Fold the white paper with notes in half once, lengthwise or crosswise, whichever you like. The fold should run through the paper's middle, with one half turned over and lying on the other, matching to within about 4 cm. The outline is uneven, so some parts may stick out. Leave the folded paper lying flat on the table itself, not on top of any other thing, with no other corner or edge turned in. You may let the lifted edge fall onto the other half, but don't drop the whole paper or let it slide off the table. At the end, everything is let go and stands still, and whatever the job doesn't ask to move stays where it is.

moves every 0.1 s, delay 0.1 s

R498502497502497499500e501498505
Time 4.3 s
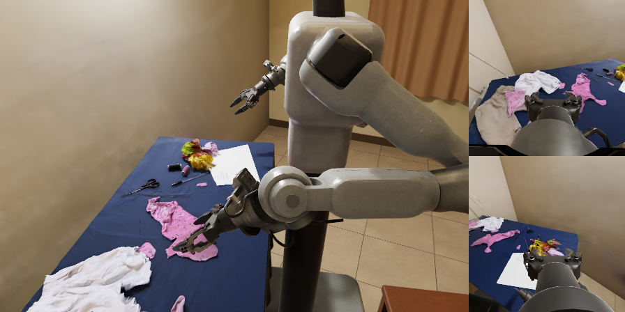C528 R498626586421558482477500597090e616607535 L472629396428561534541498591090e613583373

R493508490507489497500e502493518
R488518480513479494500e504486536
R488529470518469490500e503477552
R496540463521461487500e500468564
R508549460522454485500e495460570
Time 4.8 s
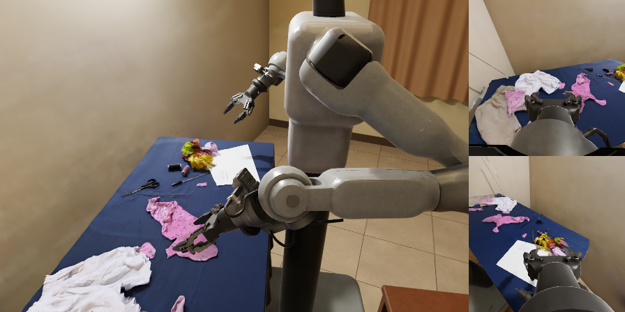C528 R494635577435570471446484583090e617601549 L472629396428561534541498591090e613583373

R525556463521451484500e489455570
R540556471519452483500e484452565
R552551482516455482500e480453557
R555542492513460483500e477457548
R547531501510470486500e479466536
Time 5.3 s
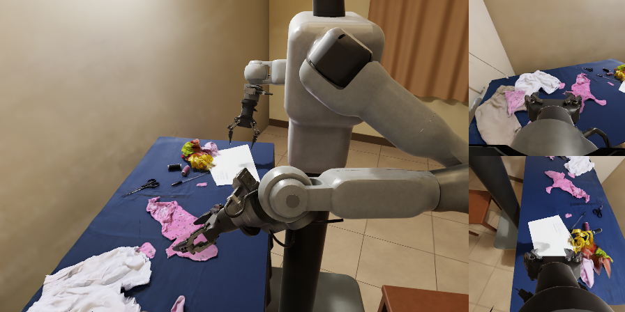C528 R510661563486592465401489510090e611581578 L472629396428561534541498591090e613583373

R532518503506481490500e485478522
R515507503502492495500e492490510
R504502502
hold
hold
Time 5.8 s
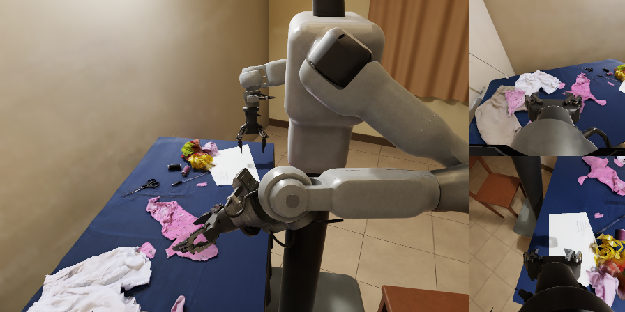C528 R520667564504595470401500487090e606572587 L472629396428561534541498591090e613583373

hold
R500507499500500500473
R500512497500500500473
R499512497500500500481e490482514
R498509498500500500495e488475518
R504508503501498498477
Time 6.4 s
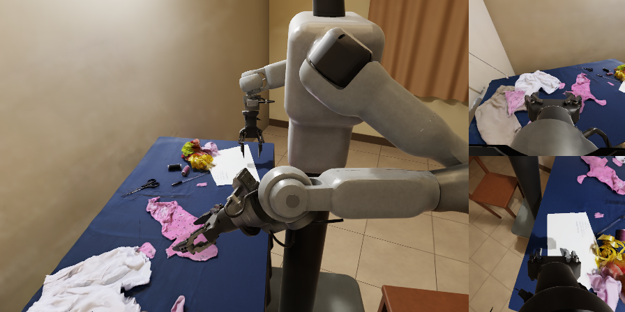C528 R519671562502595469401499488064e604570589 L472629396428561534541498591090e613583373

R503507502501499499477
R501506500500500500484e493487508
R499505500e491484510
R503505502
R502505501501500499495
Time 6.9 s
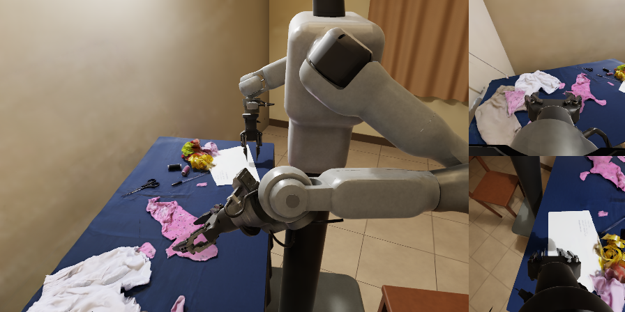C528 R520674562503595469401499487042e600563594 L472629396428561534541498591090e613583373

R501505500501500500495
R499503501500500500461
R499501501500500500463e497495503
R499500501500500500475e497495503
R500499501500500500493
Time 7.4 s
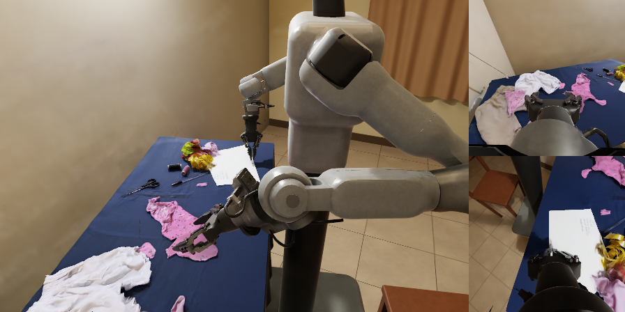C528 R520675563504595470401500487009e599562595 L472629396428561534541498591090e613583373

R500500500500500500493
R499500500500500500493
hold
hold
hold
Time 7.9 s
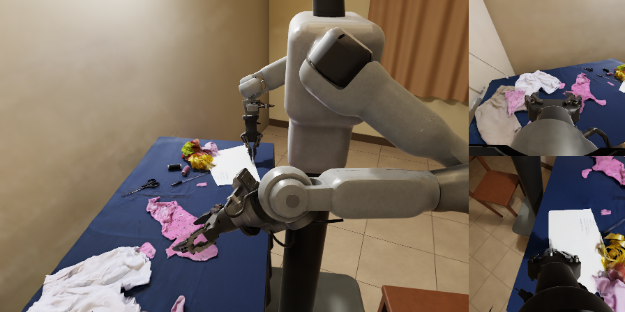C528 R520675563504595470401500487009e600562594 L472629396428561534541498591090e613583373

hold
R507492496500503500493
R515484491500507500493
R522480485500509500493
R524479483500511500493
R523477482499512501493e539489477
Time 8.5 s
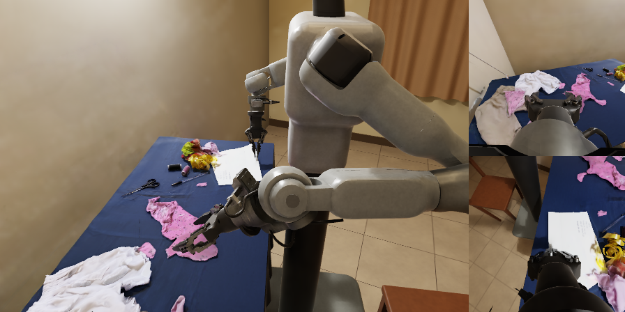C528 R525669560501596471400500497009e609562589 L472629396428561534541498591090e613583373

R522476482499513501493e537484477
R515473485500512501493
R506470487500511503493
R487472496500507504493
R474475502500503505493e493493509
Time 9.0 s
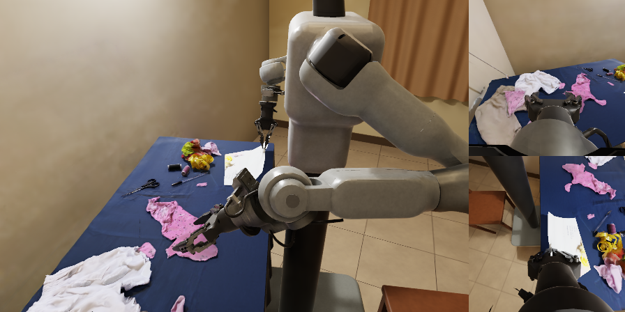C528 R530655552491595470402497519009e623558580 L472629396428561534541498591090e613583373

R463483507502500506493e480492521
R465490508502498505493
R471495505501499504493
R470502506501500504493
R467507505501499505493
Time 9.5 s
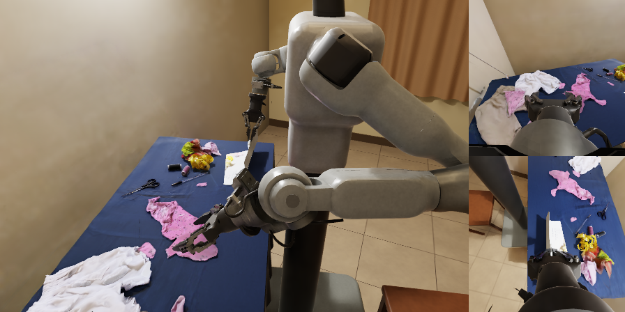C528 R515650555483595472403488519009e616557586 L472629396428561534541498591090e613583373

R472508505501499504493
R474513504501499503493
R473520505501500503493
R478518505
R483521503500499501493
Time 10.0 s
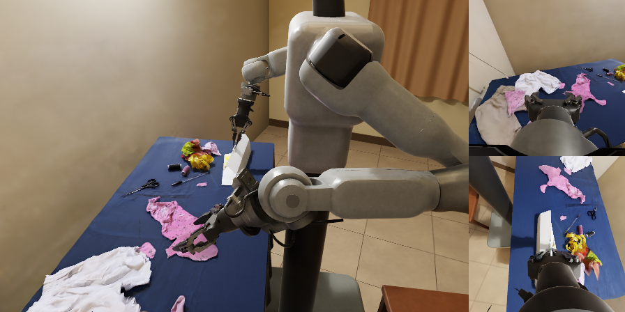C528 R499657558476593474404481519009e603557594 L472629396428561534541498591090e613583373

R484523503
R488522503501499500493
R491515502
R495513501
R497512501
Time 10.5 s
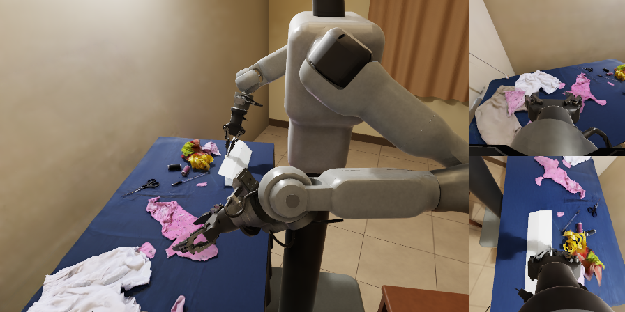C528 R494666559475593474404479518009e593554599 L472629396428561534541498591090e613583373

R498511501
R498509500
R499508501
R499506500
R499505500
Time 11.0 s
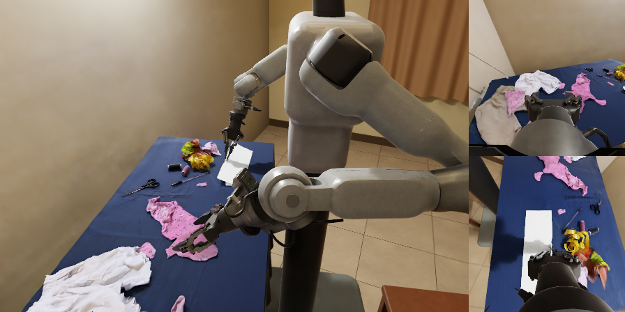C528 R493670559475593474404480518009e587552601 L472629396428561534541498591090e613583373

R498505500
R498505500
R498504500
R499502500e496495502
Re497495501
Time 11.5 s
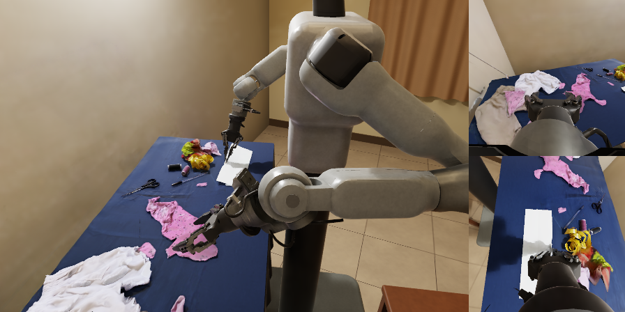C528 R492673559475593474404480518009e584551602 L472629396428561534541498591090e613583373

hold
R502501500
R502501500
hold
hold
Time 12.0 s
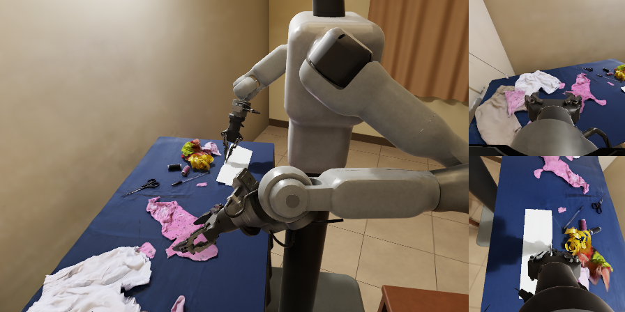C528 R492673560475593474404480518009e583550603 L472629396428561534541498591090e613583373

R500499500500500501515
R500498500500500501515
R501495499500500500535
R500491498500500500527
R500481501500500500539
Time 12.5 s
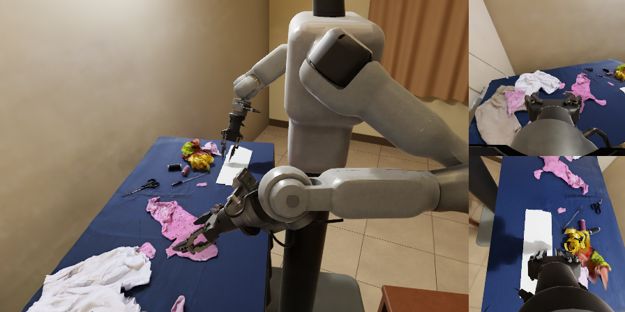C528 R492671560475593474404479518041e587551601 L472629396428561534541498591090e613583373

R501472503499500500526
R504461509499501501539
R508455514500501501527
R511453520500502501517
R512455524
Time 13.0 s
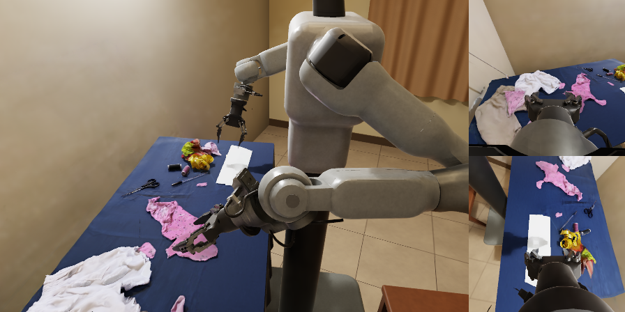C528 R496652564477594473403481517089e599556596 L472629396428561534541498591090e613583373

R507473517
R501491507
hold
hold
hold
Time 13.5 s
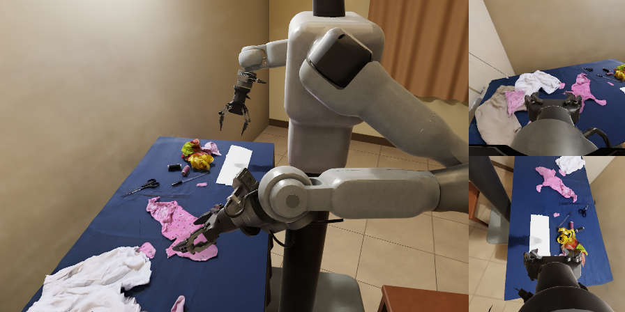C528 R497645569475593474404479518089e606559592 L472629396428561534541498591090e613583373

hold
hold
hold
hold
hold
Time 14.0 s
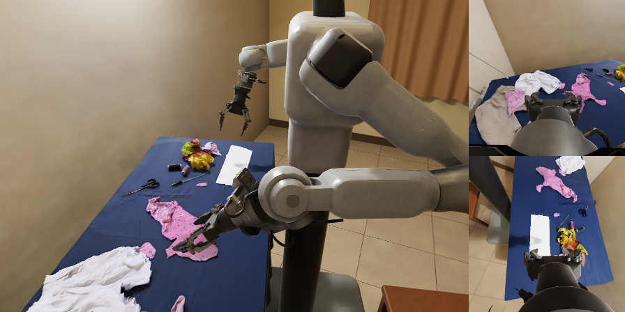C528 R497645568475593474404480518089e606559592 L472629396428561534541498591090e613583373

hold
hold
hold
hold
hold
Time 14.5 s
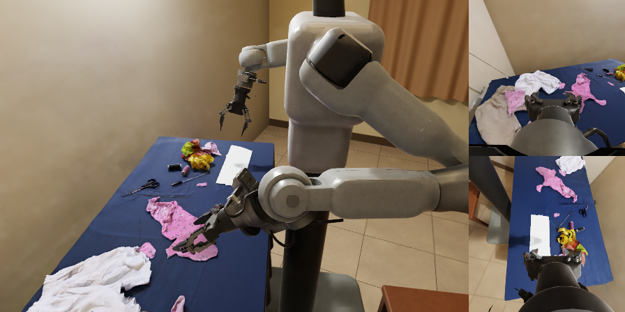C528 R497645568475593474404480518089e606559592 L472629396428561534541498591090e613583373

hold
hold
hold
hold
hold
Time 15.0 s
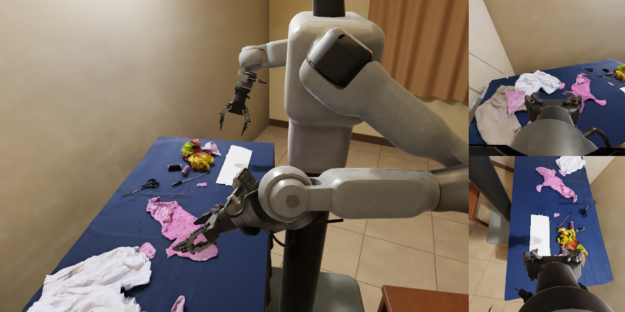C528 R497645568475593474404480518089e606559592 L472629396428561534541498591090e613583373

done
